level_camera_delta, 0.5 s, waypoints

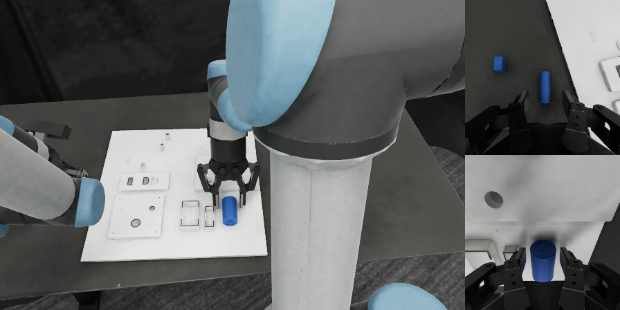R -5 693 501, 1 91 -42, 100 0 4, 44. L -368 679 551, 9 91 41, 98 0 -21, 44. Camera 726, 0 74 68, 100 0 0

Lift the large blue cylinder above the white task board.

R500501500500500500460 L500500500500500500499
